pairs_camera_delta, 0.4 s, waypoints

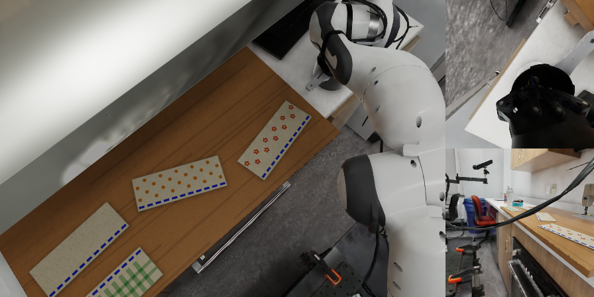R 341 -234 1043, 3 40 92, -99 -14 9, 6. Camera 907, 0 -38 -93

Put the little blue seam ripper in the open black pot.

position x=-11 y=-3 z=+0 rotation rx=+0.8 ry=-1.2 rz=+0.5 grip=-5
